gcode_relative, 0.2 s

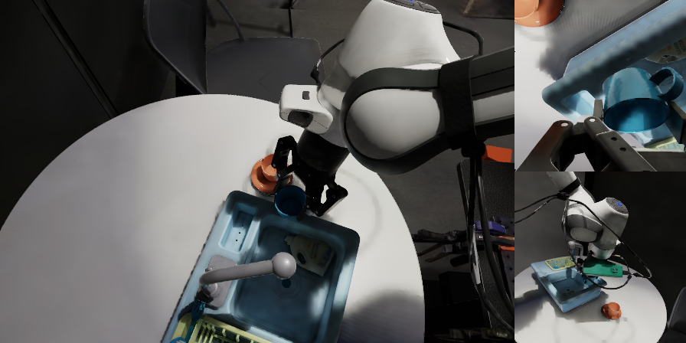R 614 -94 168, 27 35 -90, -67 74 9, 58. Camera 652 127 721, 4 -45 -89, -100 -10 0

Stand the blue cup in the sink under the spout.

G91 G1 X-6.0 Y26.1 Z1.9 A0.2 B-1.2 C2.4 S17.5
